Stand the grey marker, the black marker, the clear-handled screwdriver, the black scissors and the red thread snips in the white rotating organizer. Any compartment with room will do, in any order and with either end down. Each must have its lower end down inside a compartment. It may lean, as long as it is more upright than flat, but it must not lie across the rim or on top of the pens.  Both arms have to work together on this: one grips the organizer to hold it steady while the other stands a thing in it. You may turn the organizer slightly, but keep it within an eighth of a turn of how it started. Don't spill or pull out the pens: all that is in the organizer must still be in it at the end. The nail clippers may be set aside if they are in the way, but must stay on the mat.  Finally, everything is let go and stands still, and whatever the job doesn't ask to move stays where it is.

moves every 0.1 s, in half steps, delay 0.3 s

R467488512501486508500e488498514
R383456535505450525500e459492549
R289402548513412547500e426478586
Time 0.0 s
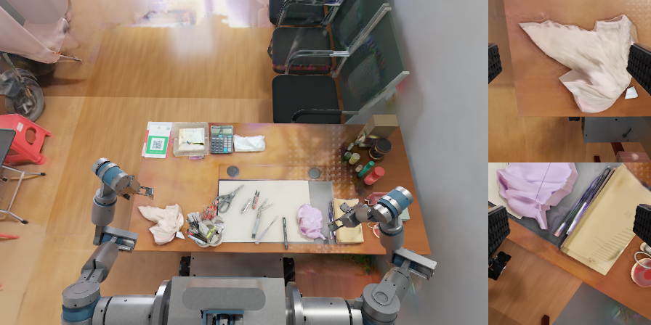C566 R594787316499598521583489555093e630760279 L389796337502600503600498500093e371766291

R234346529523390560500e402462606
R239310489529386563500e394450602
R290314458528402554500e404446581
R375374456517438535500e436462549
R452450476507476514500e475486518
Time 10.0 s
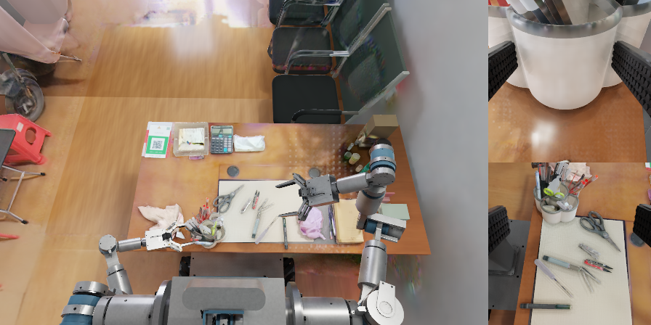C566 R526741318431572502494492599093e604750302 L447828308591533524526500403074e403791220

R464652491502484460500e452538492
R468672482506480453500e445540488
R477682471509474448500e442544483
R489680463513468446500e438544477
R500668459518464447500e439544473
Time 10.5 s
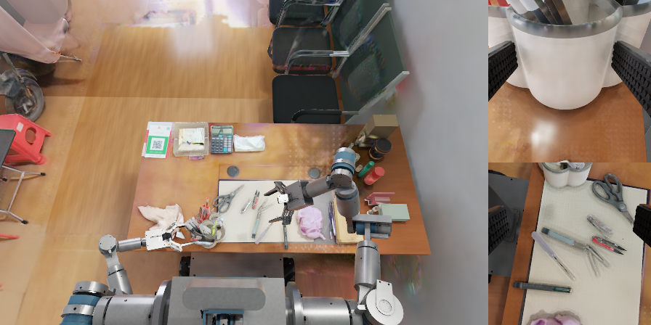C566 R518775317457590497480494598093e595757300 L447828308591533524526500403074e403791220

R509650458519460448500e441540471
R514626465521458453500e443534471
R513600472525458458500e449530471
R511574478522462464500e455524473
R506552484519468471500e464518478
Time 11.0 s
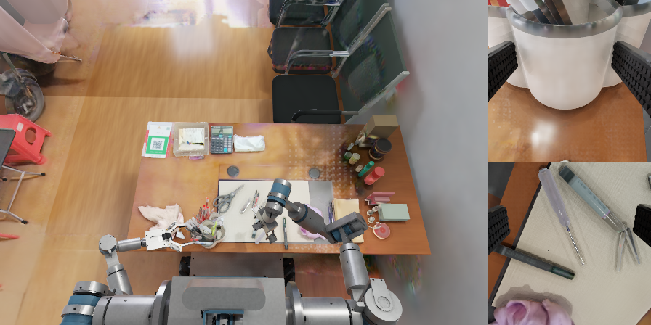C566 R518817307503600507445496584093e581767294 L447828308591533524526500403074e403791220

R503534490514476480500e476514482
R502518494509484489500e486508488
R501506498504494495500e495504496
hold
hold
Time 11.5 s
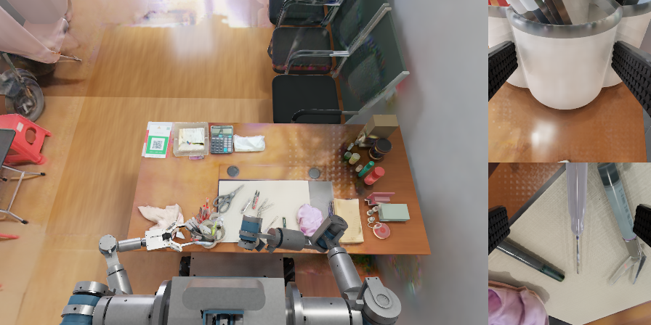C566 R520830304522594526425500566093e572772289 L447828308591533524526500403074e403791220

hold
hold
R499502502500500500460
R500504503500500500460
R500504503500500500460e499520476
R499504504500500500467e497526469
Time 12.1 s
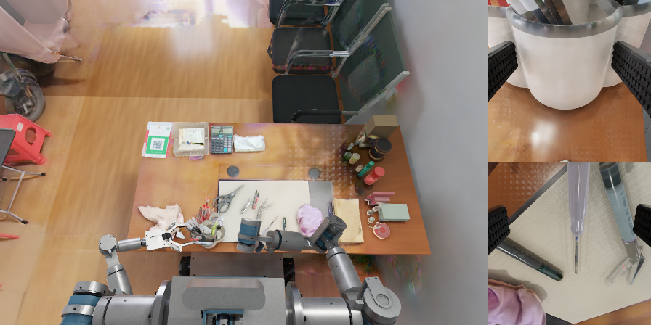C566 R520830304522594526424500566072e571773287 L447828308591533524526500403074e403791220

R500504503499502502484
R500504503499500502494
hold
R500504503e497516479
R500504503e496520473
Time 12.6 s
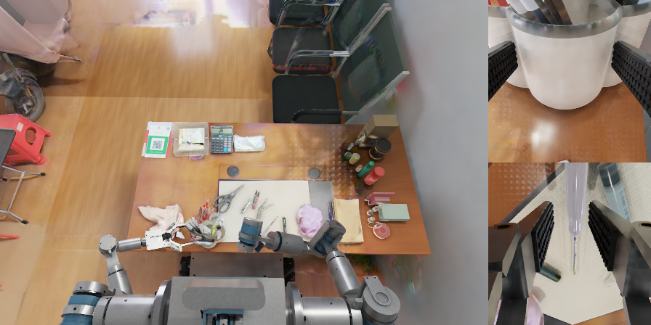C566 R520831304522594526424500565029e571776284 L447828308591533524526500403074e403791220

R502504501
R500502503
R499502504
R500504503e498512483
R500504503e497514479
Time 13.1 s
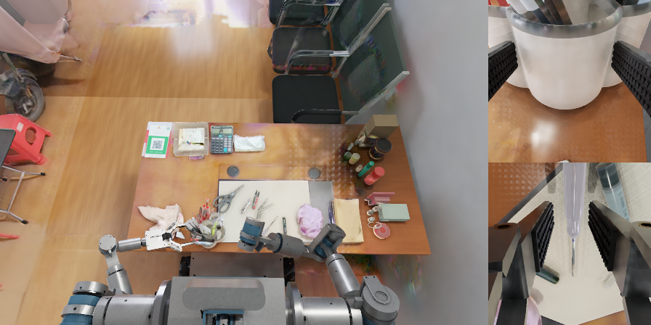C566 R520832305522594526424500565029e571778281 L447828308591533524526500403074e403791220

hold
hold
hold
hold
hold
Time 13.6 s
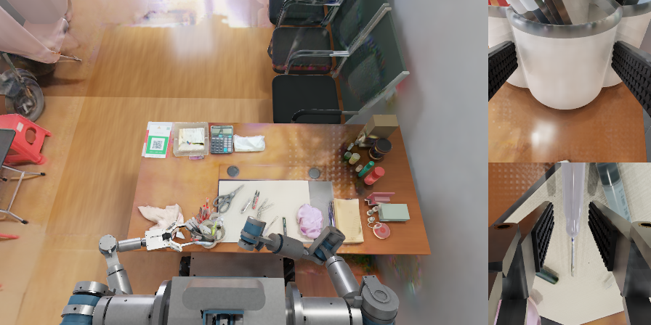C566 R520832306522594526424500565029e571779279 L447828308591533524526500403074e403791220

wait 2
R502512504
R502524507503500500500
R500518503
R502514501
R502514501e500516474
R500510500e497516472
R500506500
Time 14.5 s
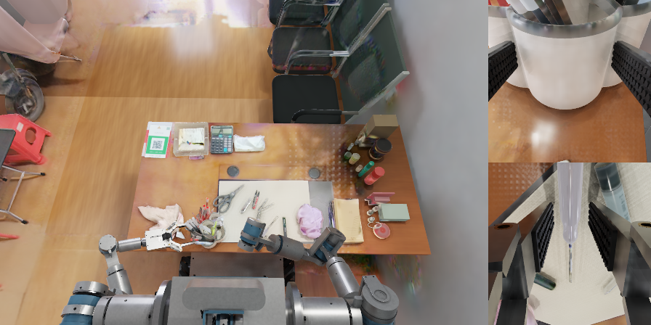C566 R520836306522594527424499565029e571780277 L447828308591533524526500403074e403791220

R500504500500500500471
R500502500500500500471
R500500500500500500483
R500500500500500500486
R499500502500500500486
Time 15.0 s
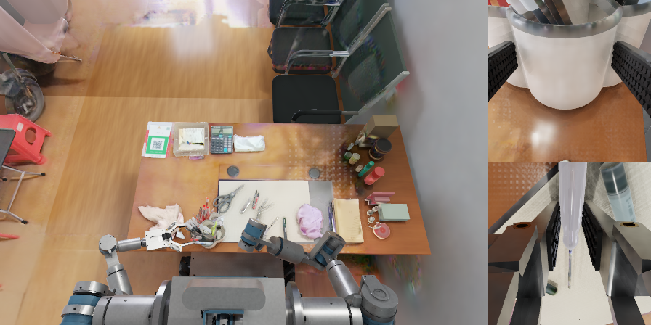C566 R521838306522594527424500564015e571782275 L447828308591533524526500403074e403791220

R499500502500500500486
R497452500499500502490
R496406499498500506490
R479406501490504518490
R466426500484506528490
R462442499482506532490
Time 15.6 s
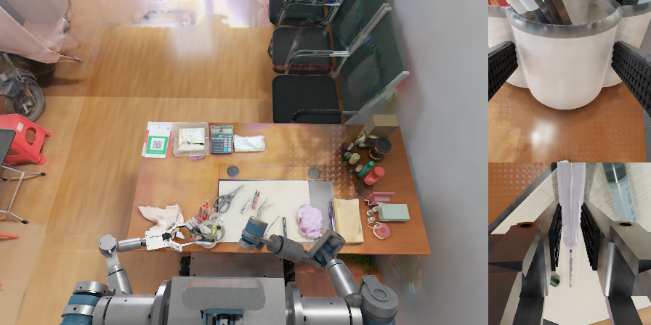C566 R521829307521594526424499565015e570781277 L447828308591533524526500403074e403791220

R462452499480506533490
R462456499480506533490
R464458499479508532490
R462456499477508531490
R462456499477506531490e504490514
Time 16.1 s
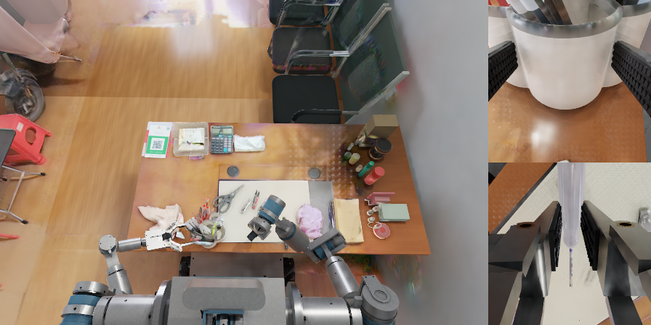C566 R510812306494599509429489570015e567777280 L447828308591533524526500403074e403791220

R462456499477506531490e508490515
R463454501477506531490
R463454498476506529490
R463454498476506529490
R462454499476506529490
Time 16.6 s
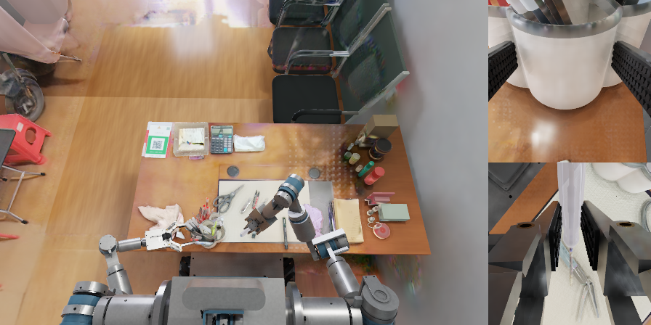C566 R501801306466593489437486577015e567775282 L447828308591533524526500403074e403791220

R462454499474504528490e502494507
R460454498474504528490e504494508
R463454501474504528490
R464454499473504527490
R463454498473504527490
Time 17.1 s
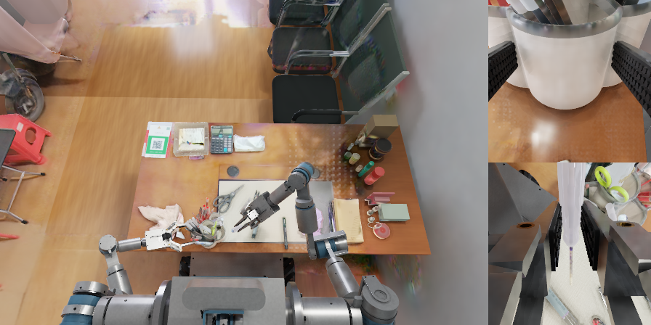C566 R490789306442577471444489582015e565774282 L447828308591533524526500403074e403791220

R462452499473502527490
R462452499473502527490
R477472499484500516490e502500501
R496492499e510502503
R500498500
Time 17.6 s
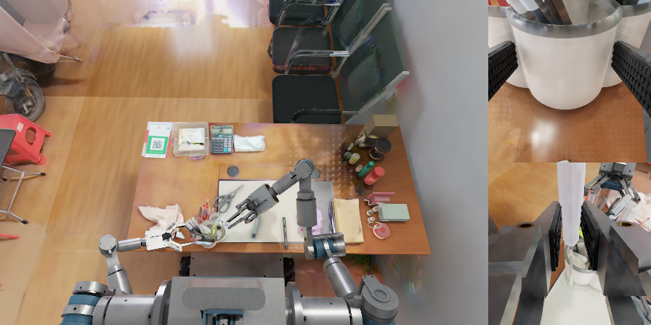C566 R481776305425550456449498586015e563773282 L447828308591533524526500403074e403791220

hold
hold
R489502494
R479502488
R475500487
R475500487
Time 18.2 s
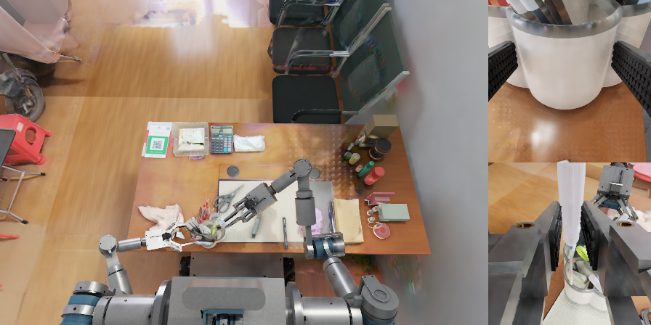C566 R480776305424548456449498586015e562773282 L447828308591533524526500403074e403791220

R486500491e508504499
R485502490e511504499
R481502489
R475500487
R475500487500502497490
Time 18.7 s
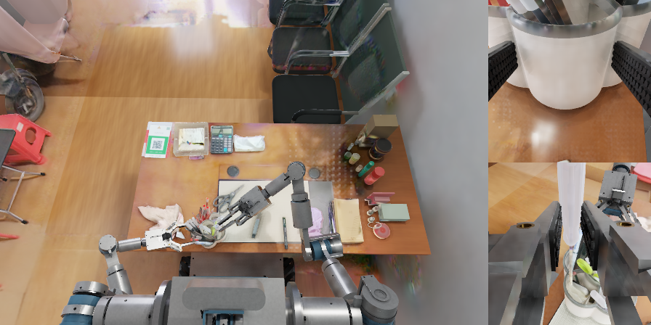C566 R474776302424548456449498586015e560774280 L447828308591533524526500403074e403791220

R485500490
R485502490e512504502
R478502489e512504502
R475500487
R476500485
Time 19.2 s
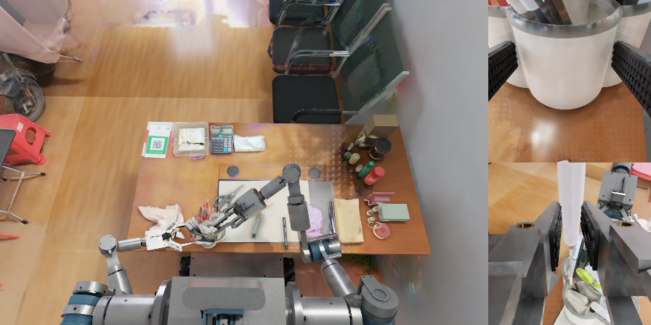C566 R468776299425549456449499586015e559775279 L447828308591533524526500403074e403791220

R486500491
R484502492
R479502488e507502504
R476502485e510502503
R476502488
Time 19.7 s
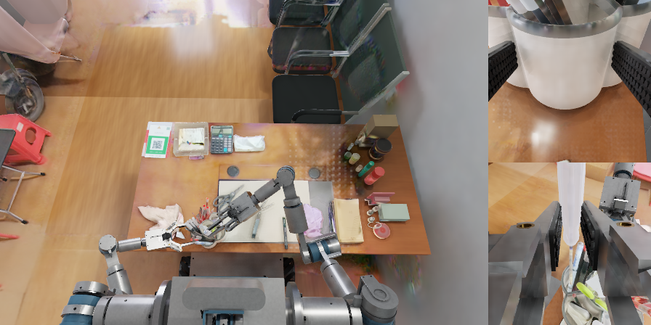C566 R464777297425549457450499586015e559775279 L447828308591533524526500403074e403791220

R485500493
R491512495
R491522495
R489526494e518508500
R493516496e520504507
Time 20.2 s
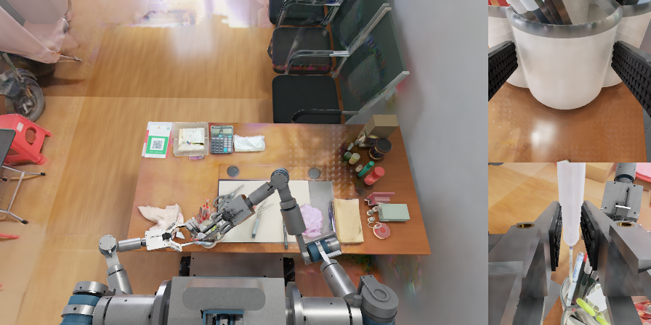C566 R459778294425549457450499586015e560776278 L447828308591533524526500403074e403791220

R502518501
R503524503
R503528503
R502518501
R502518501
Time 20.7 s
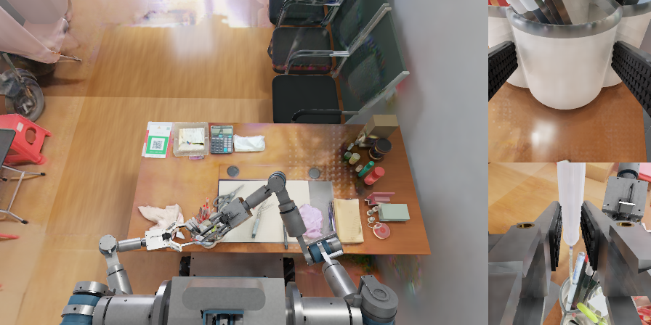C566 R457783293425549456449499586015e562777277 L447828308591533524526500403074e403791220

R503524503e520504501
R506528502e523506501
R503518503
R502518501
R504524501
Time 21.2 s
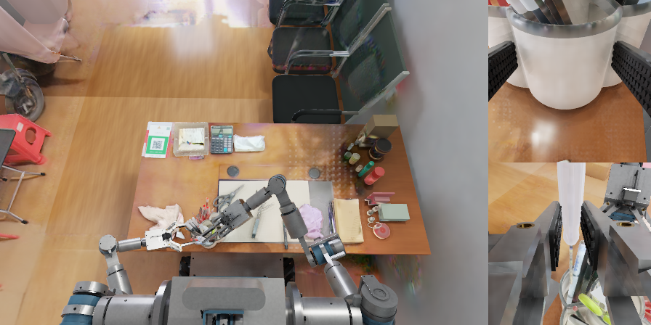C566 R458789294425549456449499586015e565779276 L447828308591533524526500403074e403791220

R504526501
R504524501
R502522501
R502520501
R502518501
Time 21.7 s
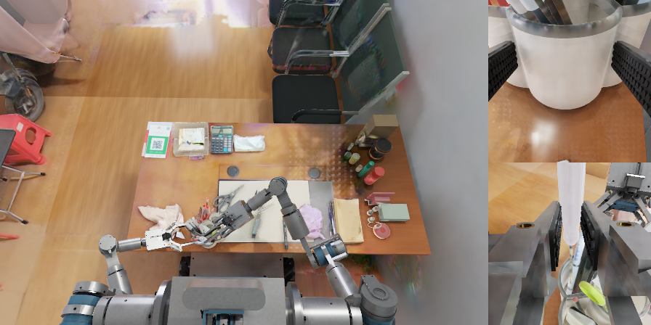C566 R459795294425549456449498586015e567780275 L447828308591533524526500403074e403791220

R503516503
R502514501e513502503
R502514501e513500503
R503512503
R503512500
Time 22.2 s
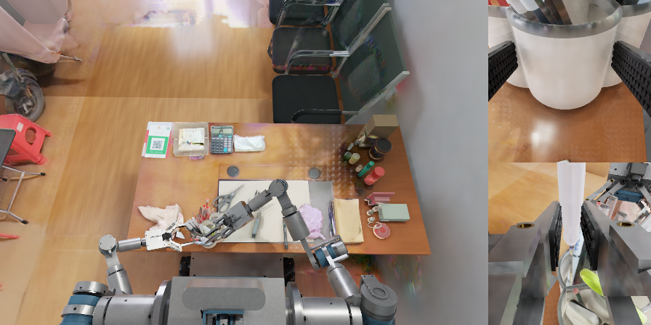C566 R460800294425549456449499586015e568781274 L447828308591533524526500403074e403791220

R500510500
R500508500
R500506500
R502506501
R502508501
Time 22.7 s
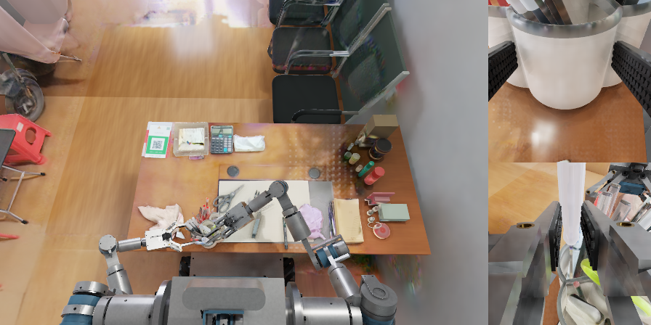C566 R460802295425549456449499586015e570782274 L447828308591533524526500403074e403791220

R500506500
R500506500
R502506501
R500504500
R500504500
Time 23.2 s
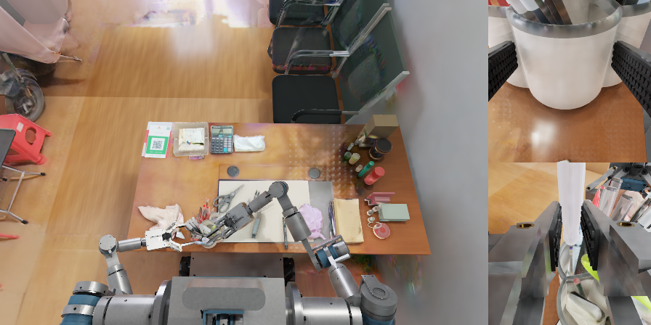C566 R460804295425549456449499586015e570782273 L447828308591533524526500403074e403791220

R500506500
R500506500
R500504500
R502504501
R502504501
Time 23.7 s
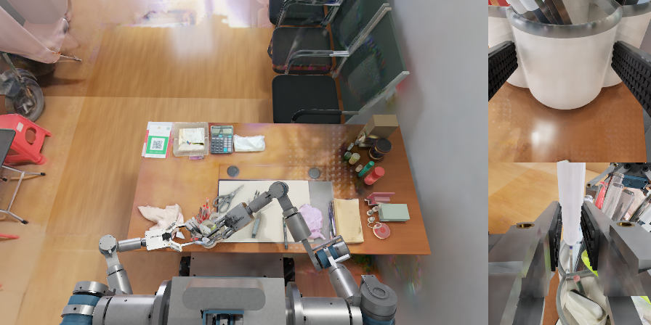C566 R460805295425549456449499586015e570782273 L447828308591533524526500403074e403791220

R500504500
R500504500
hold
hold
hold
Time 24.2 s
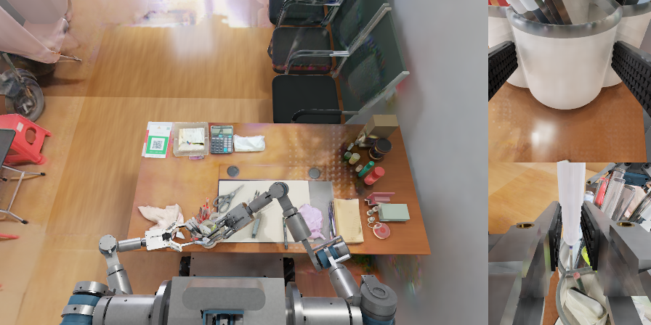C566 R460806295425549456449499586015e570782273 L447828308591533524526500403074e403791220

hold
R500500500500500500514
R500500500500500500510
R500500500500500500508
hold
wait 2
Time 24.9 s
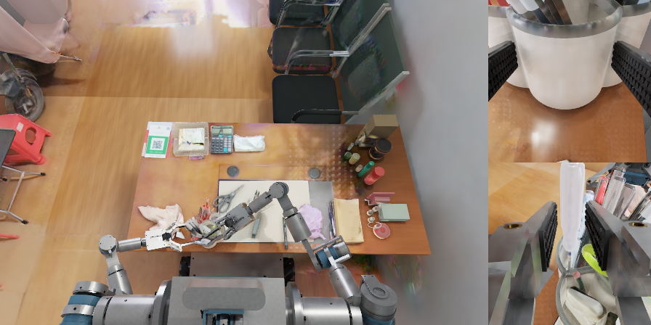C566 R461806295425549456449499586023e571782273 L447828308591533524526500403074e403791220

R525478513
R549458528
R568444541513498490514
R578440541524494481514
R582438545528492479509
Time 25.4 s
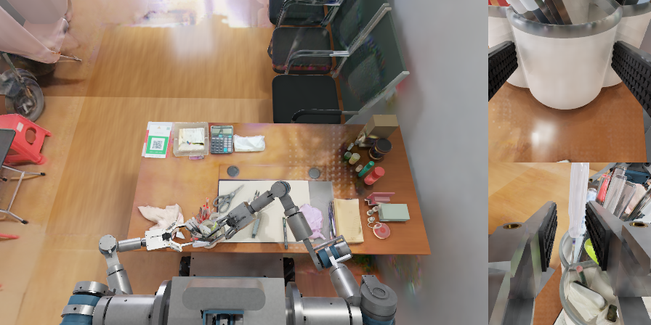C566 R466802298425549456449499586023e573780277 L447828308591533524526500403074e403791220

R584438546529492477500
R549464528519494487500
R514490509505498497500
hold
hold
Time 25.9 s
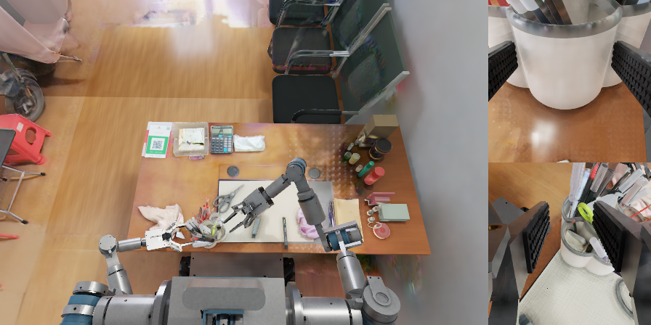C566 R484787308437569465443489582036e579772289 L447828308591533524526500403074e403791220

hold
R501512496504498495500e497500500
R507546482514490483500e494500501
R521588468527480468500e492500501
R535614464539474457500e487502500
R551622470547468450500e484502500
R565616481553462448500e483500502
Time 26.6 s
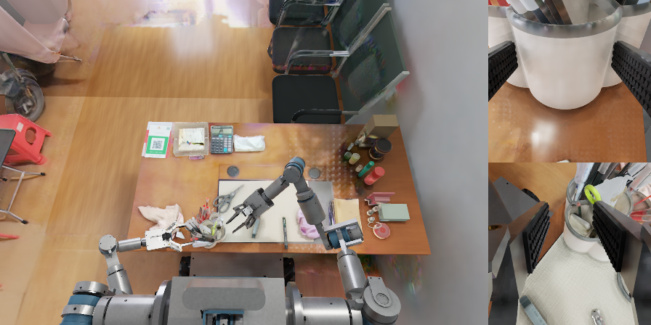C566 R488801303453583471434490575036e578771290 L447828308591533524526500403074e403791220

R571598499558460449500e483500502
R568572512558460455500e485498503
R559546520555460462500e489498504
R545526521547466471500e492498504
R529512519537474481500e495498503
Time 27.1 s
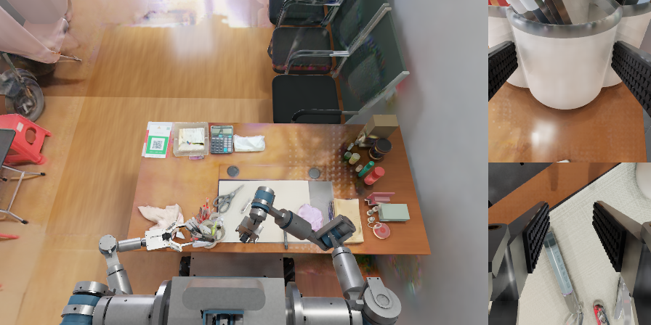C566 R503826301497600506411494546036e575771290 L447828308591533524526500403074e403791220

R517504511520484488500e496498502
R506500505507494495500e499500502
hold
hold
hold
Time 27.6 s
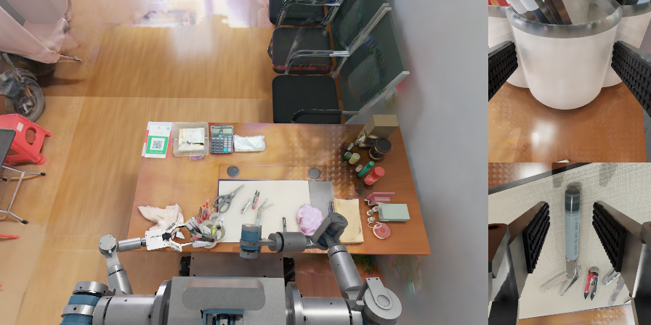C566 R510829304509594533403500526036e573770291 L447828308591533524526500403074e403791220

hold
R500512503
R499522507
R501526508e511530468
R502528510e510538459
R502520504
R500514503
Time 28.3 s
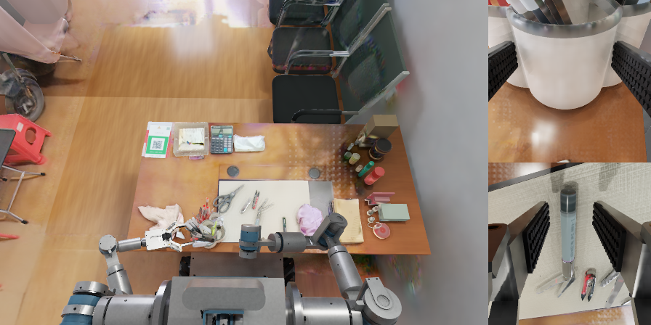C566 R510832306508594534403500524036e573772289 L447828308591533524526500403074e403791220

R500516500e504526467
R500512500e502532457
R500506497
R500502500502502501464
R500500500502500501464e503506490
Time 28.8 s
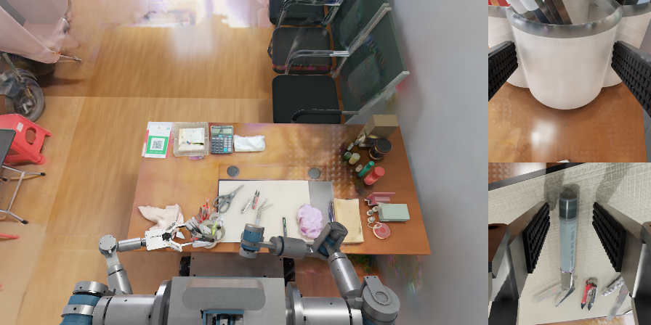C566 R510837306508594533403500525036e574778282 L447828308591533524526500403074e403791220

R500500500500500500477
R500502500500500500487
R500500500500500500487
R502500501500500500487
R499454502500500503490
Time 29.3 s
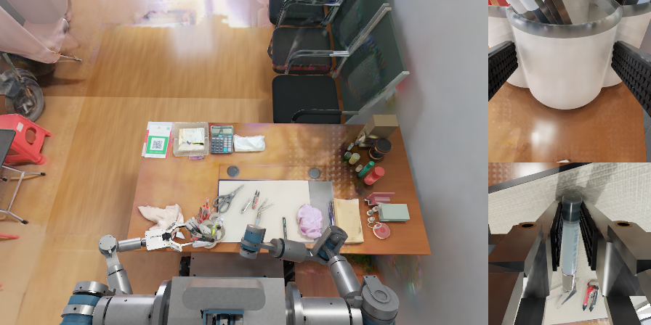C566 R510837307508594534403500525014e574779280 L447828308591533524526500403074e403791220

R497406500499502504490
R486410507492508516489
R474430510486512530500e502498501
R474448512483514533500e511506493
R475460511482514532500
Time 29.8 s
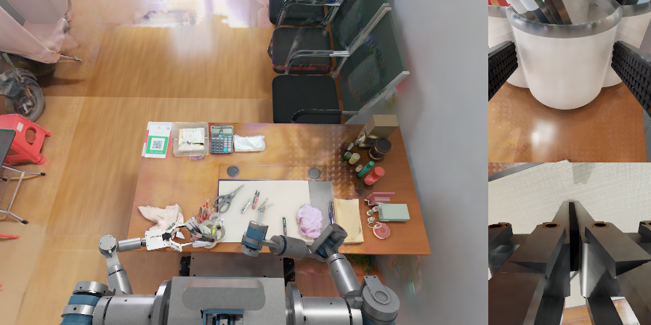C566 R508823307503595531404494528000e572777282 L447828308591533524526500403074e403791220

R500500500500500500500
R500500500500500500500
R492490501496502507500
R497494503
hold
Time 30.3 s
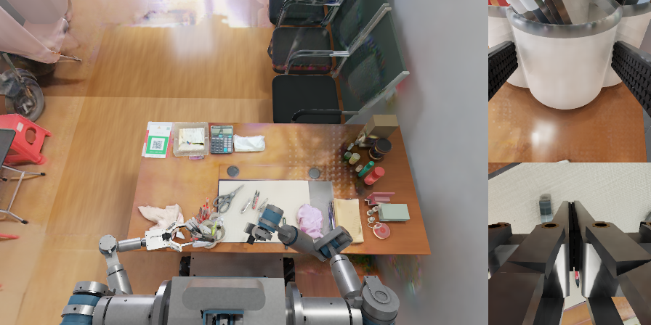C566 R504816308490597523408482535000e573777282 L447828308591533524526500403074e403791220

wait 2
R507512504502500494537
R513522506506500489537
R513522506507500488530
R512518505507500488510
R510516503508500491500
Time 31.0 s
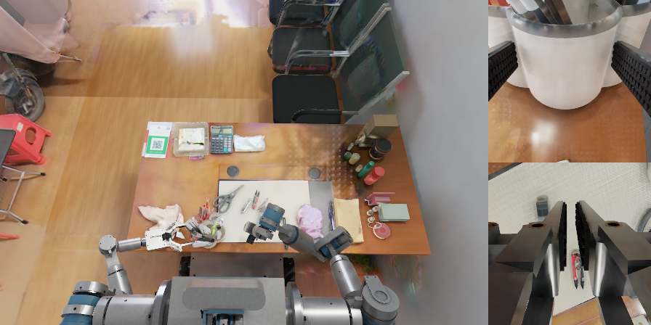C566 R506818309492597524408484536027e573778282 L447828308591533524526500403074e403791220

R509516502508500491500
R509516502505500491500
R507512504504498493500
R507512504505498494500
R506510502505500494500
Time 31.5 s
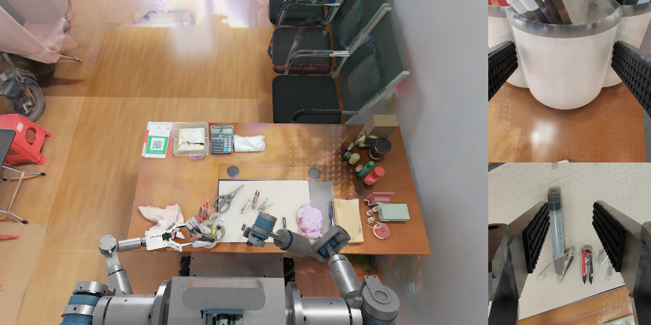C566 R509823310502595530407490535036e572778282 L447828308591533524526500403074e403791220

R503508503
R503508503501500496500
R506508502502500494500
R504506501504500495500
R503506503e493510484
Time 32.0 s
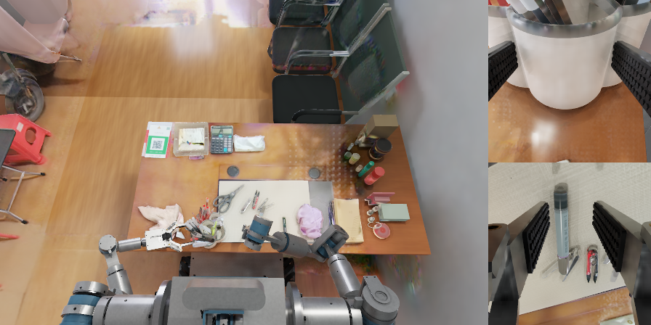C566 R510825311506594533406494535036e572778281 L447828308591533524526500403074e403791220

R503506503503500497500e493512481
R503506500
R503504500503500497500
R503504500
R502504501501500496500
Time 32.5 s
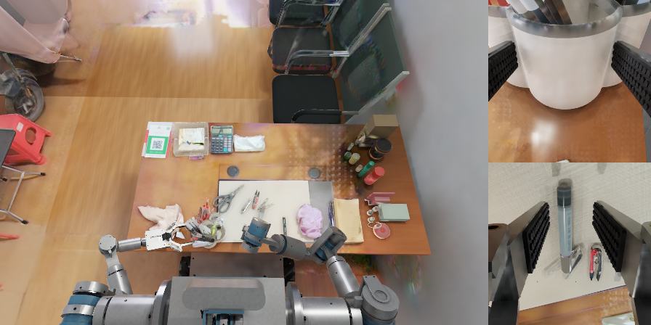C566 R511826312509593536406496535036e571779279 L447828308591533524526500403074e403791220

R502504501
R503504500e494510482
R502504501501500498500e495512481
R503504500503500497500
R502504501
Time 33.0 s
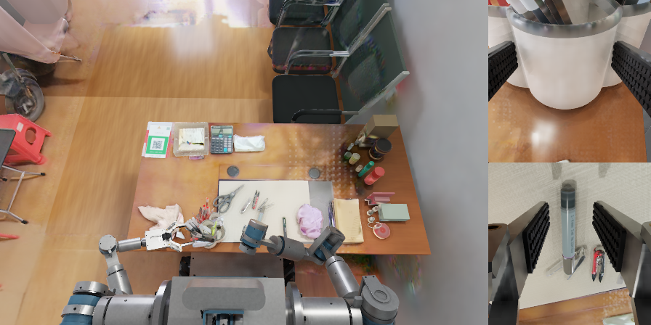C566 R512828312512592536406498535036e570779279 L447828308591533524526500403074e403791220

R502504501
R502504501501500498500
R503504500e493510484
Re493508484
hold
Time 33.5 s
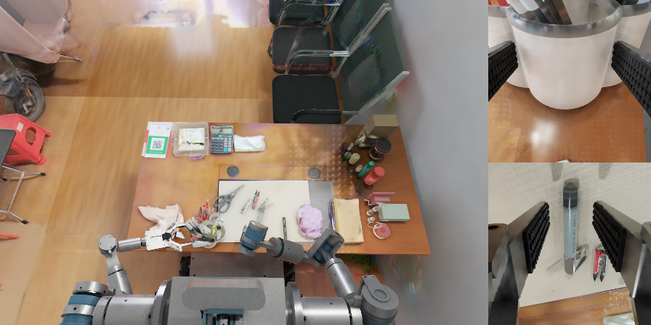C566 R513829312513592538406499535036e569781276 L447828308591533524526500403074e403791220

hold
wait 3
R500510510501502498500
R499518517
R499520517503502497500
R502524510
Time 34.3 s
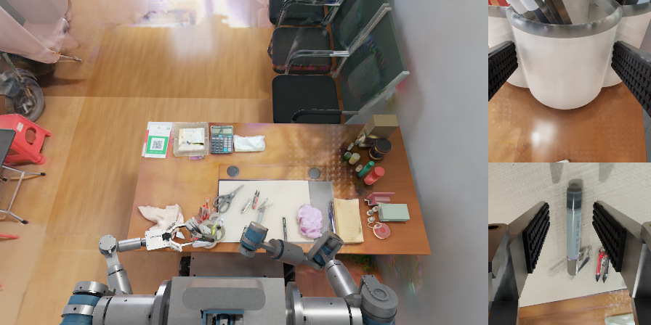C566 R513830313514591538406500535036e569782274 L447828308591533524526500403074e403791220

R502526504e502514476
R502518501e500514474
R500514500
R502514501
R502510501
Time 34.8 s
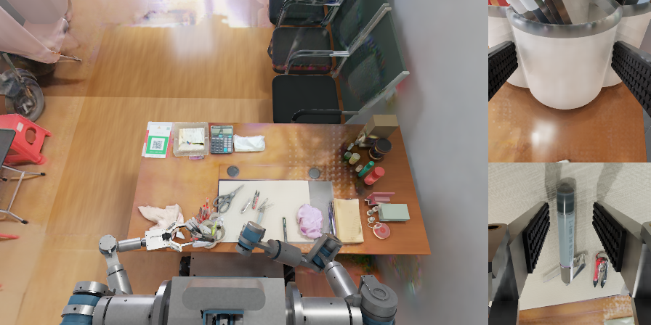C566 R512835314515591539407500536036e569783272 L447828308591533524526500403074e403791220

R502506501
R500502500500500500464e496508483
R500502500500500500464e494506485
R501502498499500502477
R500500500498500499487
